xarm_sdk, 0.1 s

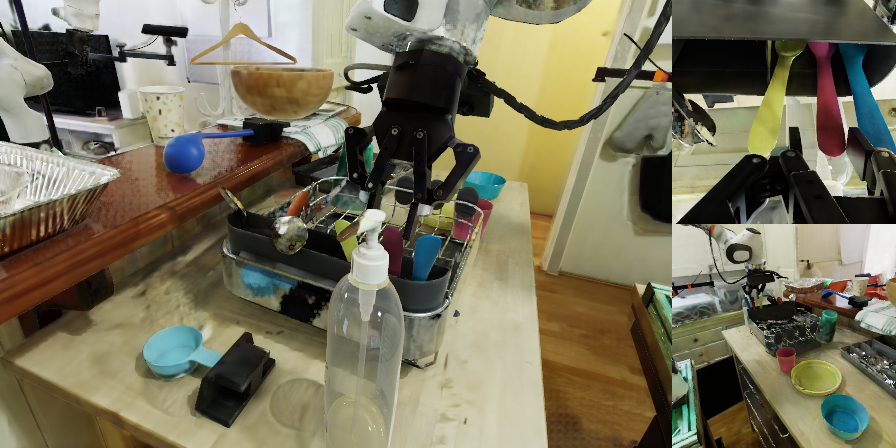R 492 270 216, 2 43 -90, -100 5 0, 36. Camera 399 615 390, 36 -82 -44, -91 -42 3
arm.set_servo_cartesian([492.1, 269.6, 216.3, -179.9, 25.6, -93.0])
arm.set_gripper_position(358)

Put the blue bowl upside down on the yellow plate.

arm.set_servo_cartesian([487.8, 244.2, 273.6, -181.3, 24.1, -95.4])
